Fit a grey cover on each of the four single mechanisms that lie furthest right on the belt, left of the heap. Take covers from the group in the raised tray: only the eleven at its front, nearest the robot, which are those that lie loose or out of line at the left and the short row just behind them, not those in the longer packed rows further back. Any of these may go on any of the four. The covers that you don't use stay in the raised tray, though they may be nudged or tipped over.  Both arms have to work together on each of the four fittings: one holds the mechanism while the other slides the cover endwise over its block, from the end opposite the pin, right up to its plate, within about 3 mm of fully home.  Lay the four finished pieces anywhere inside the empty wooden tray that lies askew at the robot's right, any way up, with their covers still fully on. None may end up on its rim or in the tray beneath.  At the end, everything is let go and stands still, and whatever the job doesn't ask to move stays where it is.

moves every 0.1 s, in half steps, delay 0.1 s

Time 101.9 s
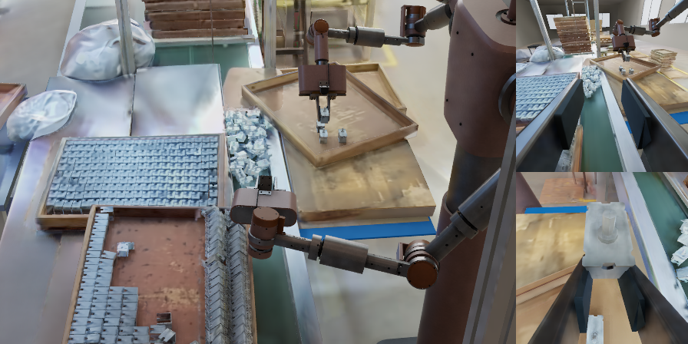C536 R551801735502571429400499496020e628764804 L505767609506515599600503494032e581757521

R548526618534498499490e548448546
R543542610530500500490
R542562604526500500490
R536586577514500497490
R528602552
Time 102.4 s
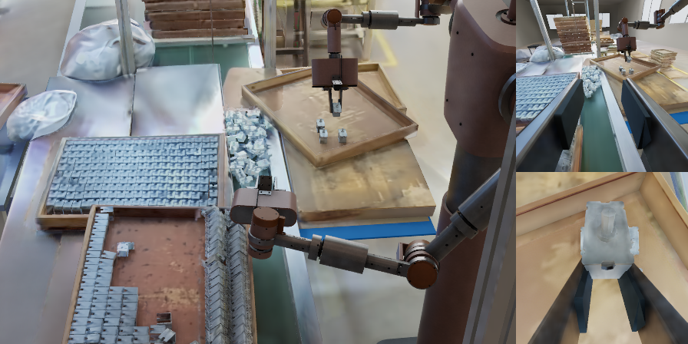C536 R561814761502585448400499494020e639754813 L505767609506515599600503494032e581757521

R520586530
R514562519e513524483
R503536508e505520484
R496518502
R496506500
